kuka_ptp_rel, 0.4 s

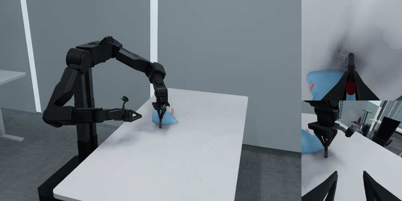R joints 6 39 0 -106 -25 34 10, 391 -238 155, 75 63 -20, 66 -71 25, 44. L joints 64 -7 -85 71 66 4 -82, 463 -43 78, 0 -2 -100, -87 -49 0, 12. Camera 977 -1675 814, -31 88 -34, 94 34 0

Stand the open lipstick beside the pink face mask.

R: PTP_REL {A1 -0.04, A2 -0.04, A3 0.02, A4 -0.02, A5 0.07, A6 -0.03, A7 0.05}
R: GRIP(45.4)
L: PTP_REL {A1 1.63, A2 -0.02, A3 -2.96, A4 -0.15, A5 2.73, A6 0.39, A7 1.85}
L: GRIP(7.1)
